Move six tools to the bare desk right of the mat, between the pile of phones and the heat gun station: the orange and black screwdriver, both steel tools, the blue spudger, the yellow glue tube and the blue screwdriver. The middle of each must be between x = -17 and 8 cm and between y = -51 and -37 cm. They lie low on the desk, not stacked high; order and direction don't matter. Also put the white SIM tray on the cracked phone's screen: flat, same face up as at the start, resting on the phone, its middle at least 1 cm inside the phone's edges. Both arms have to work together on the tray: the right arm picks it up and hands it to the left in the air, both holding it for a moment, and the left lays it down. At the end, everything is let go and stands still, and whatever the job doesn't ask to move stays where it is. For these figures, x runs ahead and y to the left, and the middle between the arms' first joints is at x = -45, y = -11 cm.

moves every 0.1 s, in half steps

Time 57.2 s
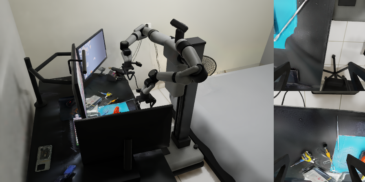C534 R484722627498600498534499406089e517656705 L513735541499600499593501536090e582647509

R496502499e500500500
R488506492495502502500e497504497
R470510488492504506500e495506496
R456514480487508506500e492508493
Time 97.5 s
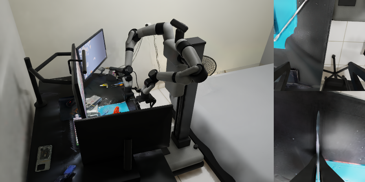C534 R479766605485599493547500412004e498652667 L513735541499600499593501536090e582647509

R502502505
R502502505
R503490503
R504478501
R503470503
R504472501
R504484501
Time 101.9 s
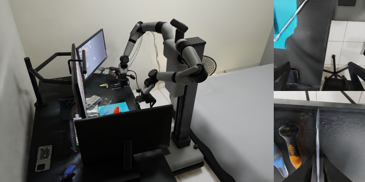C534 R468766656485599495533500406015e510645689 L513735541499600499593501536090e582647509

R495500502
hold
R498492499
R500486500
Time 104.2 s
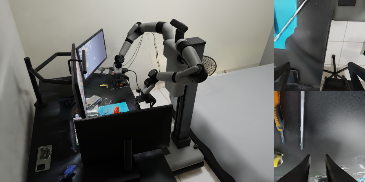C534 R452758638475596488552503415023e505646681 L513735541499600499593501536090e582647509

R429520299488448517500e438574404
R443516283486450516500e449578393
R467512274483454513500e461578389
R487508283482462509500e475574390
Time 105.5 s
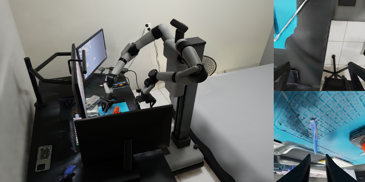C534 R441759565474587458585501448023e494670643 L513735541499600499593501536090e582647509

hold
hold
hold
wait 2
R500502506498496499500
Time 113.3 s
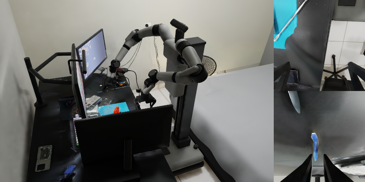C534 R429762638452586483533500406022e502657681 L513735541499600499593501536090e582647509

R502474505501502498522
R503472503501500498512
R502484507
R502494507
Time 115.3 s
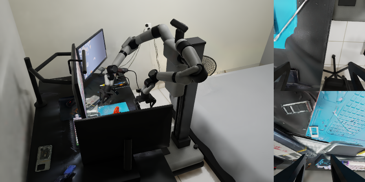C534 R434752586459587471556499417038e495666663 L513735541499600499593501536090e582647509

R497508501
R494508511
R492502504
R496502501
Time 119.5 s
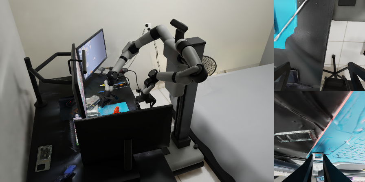C534 R432765587459586471558500418015e495673659 L513735541499600499593501536090e582647509

R501480504
R501470504
R497474501
R491476495
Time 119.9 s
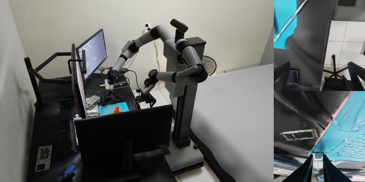C534 R433763588460587471558499418015e495672660 L513735541499600499593501536090e582647509

R493484495
R495486496
R495486496
R495486496
R495490496
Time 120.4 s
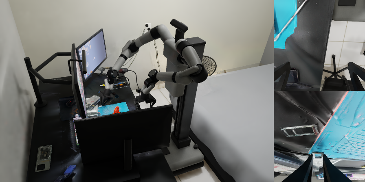C534 R433762588460587471558499418015e495671660 L513735541499600499593501536090e582647509

R499494497
hold
hold
hold
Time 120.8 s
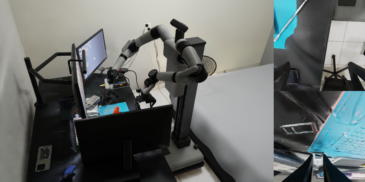C534 R433762588460587471558499419015e495670661 L513735541499600499593501536090e582647509

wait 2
R501492496499496502500e499494502
R514470486497482509500e501478515
R536442470491462518500e504458531
R565422461486448521500e508440543
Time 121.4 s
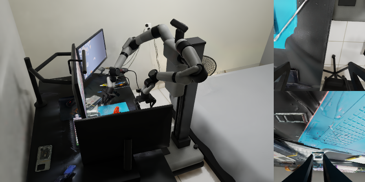C534 R440755584460583461572502430015e496665665 L513735541499600499593501536090e582647509

R594414467484440520500e516428552
R626416480485438514500e523422555
R647426492485440507500e529426555
R644434502485448501500e532436547
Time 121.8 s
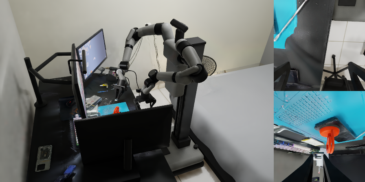C534 R468739580476575438594502466015e500651675 L513735541499600499593501536090e582647509

R621446506486460497500e529450538
R576464506490474499500e519468524
R528484504496488501500e509486510
R504494499
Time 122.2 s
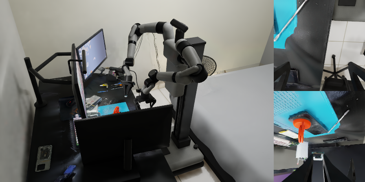C534 R481734581486572431598500480015e503645679 L513735541499600499593501536090e582647509

hold
R503498497
R503498499
R504498499
hold
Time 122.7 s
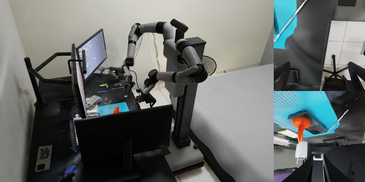C534 R481733580487571431598500481015e503645679 L513735541499600499593501536090e582647509

hold
L495502502502502501500e498502499
L483506513507506498500e490510499
L467512527515512499500e478522496
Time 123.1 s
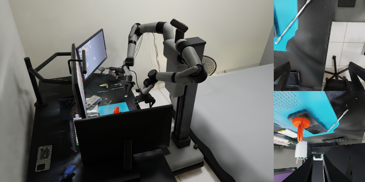C534 R481733580487571431598500481015e503645679 L510735542499600501594501533090e580648509

L451516542524518498500e469534498
L447518555532522494500e460542499
L443514567536526494500e455550501
L439506572537528496500e454556503
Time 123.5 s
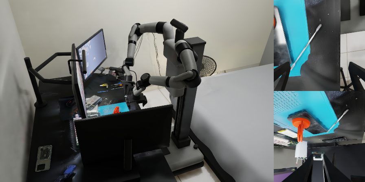C534 R481733580487571431598500481015e503645679 L497737551501598521599495516090e573656509

L440500574539528497500e455560508
L444494569540528499500e456560510
L448488562540528501500e461558514
L455484554536526500500e465556515
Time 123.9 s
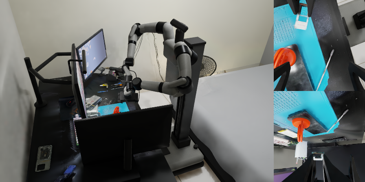C534 R481733580487571431598500482015e503645679 L485735563507590544600496494090e565667511

L464484547534522501500e469552517
L473484539529518502500e476542515
L482490528523512502500e483532513
L490492518515508501500e488520509
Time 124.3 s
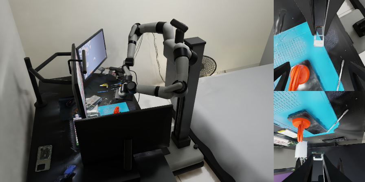C534 R481733581487571431598500482015e503645679 L479732568510582556598500483090e561675513

L498496512509504499500e494510504
L502496507
L502496505
L502498505
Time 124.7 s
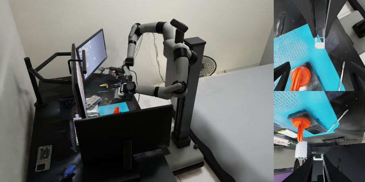C534 R481733581487571431598500482015e503645679 L479732569510581558598500482090e560675514

L502498505
L501498504
hold
hold
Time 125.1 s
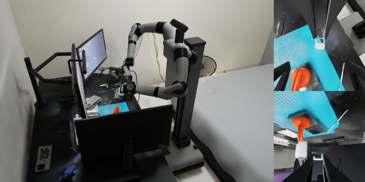C534 R481733580487571431598500482015e503645679 L479732569511580559598500482090e560676514

hold
hold
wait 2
L502500507500500500460
L502500511500498500460
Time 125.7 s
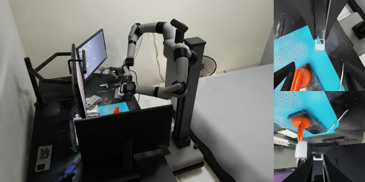C534 R481733580487571431598500482015e503645679 L479732569511580559598500482064e560676514

L504498518500498500460
L505496523499500502479
L505498517499500502495
L502502513
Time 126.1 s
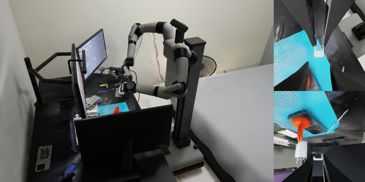C534 R481733580487571431598500482015e503645679 L480732572511580559598500482032e560676514

L500504511
L503504516e496488501
L501502515e493488502
L497498509
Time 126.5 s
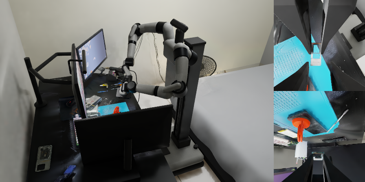C534 R481733580487571431598500482015e503645679 L481733575512580559598499481032e560675514

L494496506
L497500509
L496500505
L497500503
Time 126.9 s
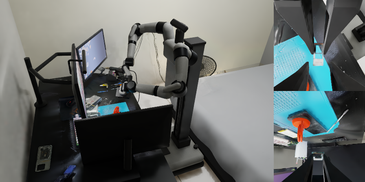C534 R481733580487571431598500482015e503645679 L480733575511580559598500482032e559675514

L499500504
hold
L499500504
hold
hold
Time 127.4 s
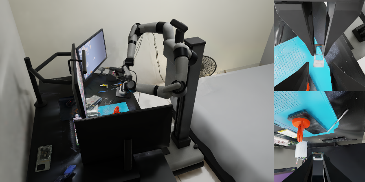C534 R481733580487571431598500482015e503645679 L480733576511580559598500482032e559675514

hold
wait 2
L498500499498500499495
L499500497500500500495
L500500500500500500492
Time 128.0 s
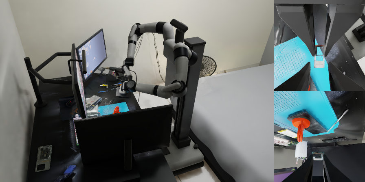C534 R481733580487571431598500482015e503645679 L480733576511580559598500482026e559675514

L501500498500500500492
L501500498500500500492
L501500498500500500492
L500500500500500500492
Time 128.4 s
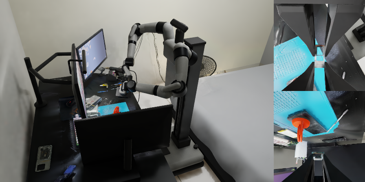C534 R481733580487571431598499482015e503645679 L480733576511580559598500482015e559675514

L500500500500500500494
L500500500500500500495
L500500500500500500495
L500500500500500500506
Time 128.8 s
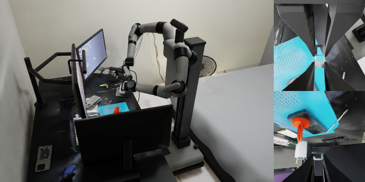C534 R481733580487571431598499482015e503645679 L480733576511580559598500482014e559675514

hold
hold
hold
R498502499500502500514
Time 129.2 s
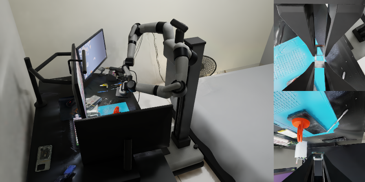C534 R481733580487571431598499482017e503645679 L480733576511580559598500482014e559675514

R498500499500502500513
R501500498500500500508
hold
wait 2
R501494509 L498490493
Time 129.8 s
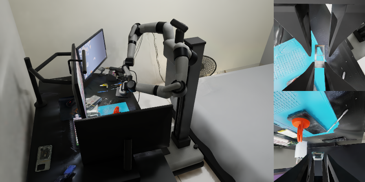C534 R481733581487571431598500482027e504645680 L480733576511580559598500482014e559675514

R504486518 L496482486
R503480527 L496476482
R502484518 L496476486
R502492507 L502486494
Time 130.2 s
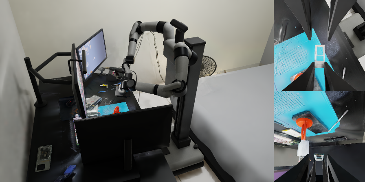C534 R481731584486571431598500480027e506642682 L479730574510581558598501482014e559673514

R504498501 L504492501
R506498500 L506494502
R506498500 L506494502
R504498499 L504494501
L502496501
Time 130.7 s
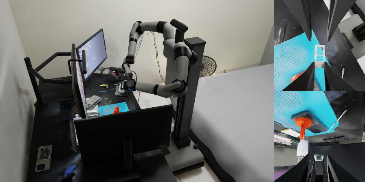C534 R481730584487571431598500481027e506642682 L480729574510580559598500482014e559673513

hold
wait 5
L499500502e500500500
L499500504504496499500e500496500
L497502509511490500500e503494499
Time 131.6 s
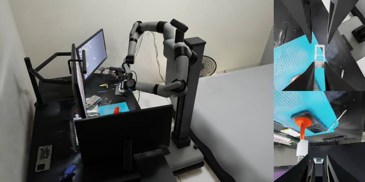C534 R482730584487571431598500481027e506642682 L479728575510578562599501483015e560672513

L492506512515484501500e505492498
L490514509517478500500e508490496
L485512505519470500500e510486495
L477510498521464501500e510484495
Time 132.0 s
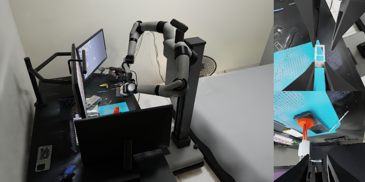C534 R480730586485571432598501480027e506642683 L478729578500568573600501499015e561670513

R506500496 L469510485521458501500e510482495
R511500493 L459510471521448501500e512480496
R514498490 L450514449517438500500e515478495
R520500490498496495500 L445520421511432500500e515476495
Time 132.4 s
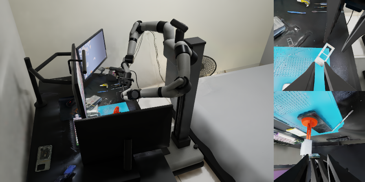C534 R480730585485571431598501480028e506641683 L472731574474555579594496534012e564667512

R522502493499496496500 L449526397508428496500e517474495
R492504504 L474536400508430490495e518476496
R489502507 L484544384504426489495e518478496
R489502507 L500500500500500500496
